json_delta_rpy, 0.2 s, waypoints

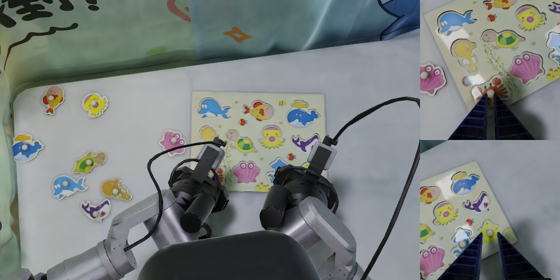R 293 -247 59, 51 -34 -79, -56 -83 0, 25. L 322 -43 23, 44 -33 -83, -60 -80 0, 11. Camera 123 -13 1134, 24 -4 -97, -15 -99 0

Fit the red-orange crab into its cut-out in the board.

{"right": {"position": {"x": 0.1, "y": 0.3, "z": -0.3}, "rotation": {"roll": 0.0, "pitch": 0.0, "yaw": 0.1}}, "left": {"position": {"x": -1.7, "y": 1.6, "z": -2.9}, "rotation": {"roll": -1.9, "pitch": -2.3, "yaw": -0.1}, "grip": 0.00}}
